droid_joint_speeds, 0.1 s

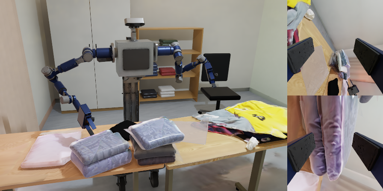R joints -100 24 68 -108 47 7 -81, 483 -375 144, 80 38 -46, 42 20 89, 64. L joints -50 -72 14 -130 -105 69 -25, 299 567 347, 92 -25 -31, 19 -41 89, 72. Camera 1789 -367 848, -91 23 -34, 24 97 0

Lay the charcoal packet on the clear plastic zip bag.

[0.34, -0.03, -0.43, 0.27, 0.10, -0.21, 0.01, 0.27, 0.00, 0.00, 0.00, 0.00, 0.00, 0.00, 0.00, 0.15]
